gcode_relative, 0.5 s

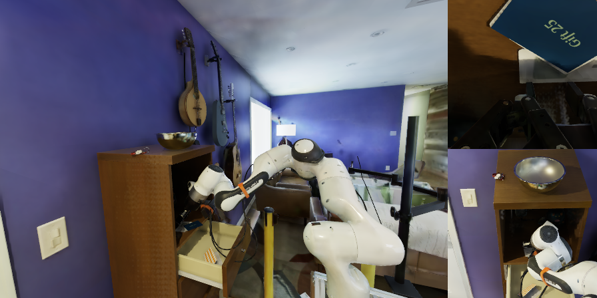R 693 -36 235, 58 14 -80, -22 98 1, 39. Camera 113 620 695, 43 -89 -12, -90 -43 -4

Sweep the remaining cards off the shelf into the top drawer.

G91 G1 X-30.1 Y-5.0 Z-0.3 A-0.3 B1.6 C0.1 S38.5
